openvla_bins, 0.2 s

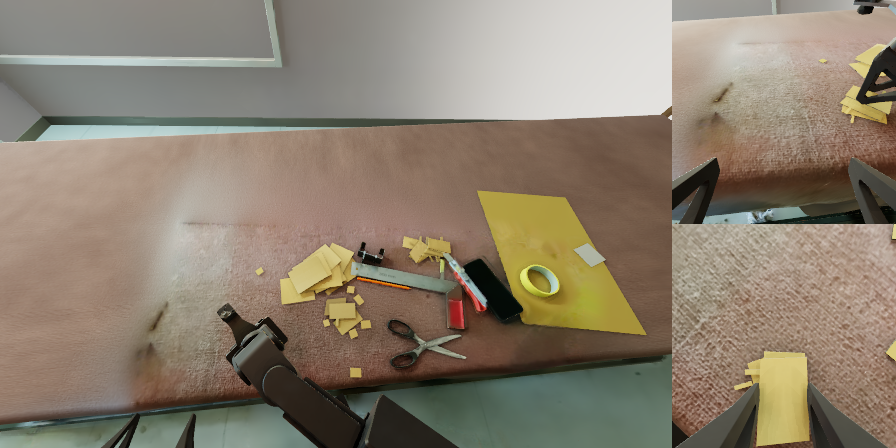R -181 266 566, -33 27 91, 68 -60 42, 36. L -316 362 453, -1 -59 81, 100 3 3, 99. Camera 658, 1 -55 -84

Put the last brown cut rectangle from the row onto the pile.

126 130 131 127 127 127 81 128 128 128 128 128 128 253
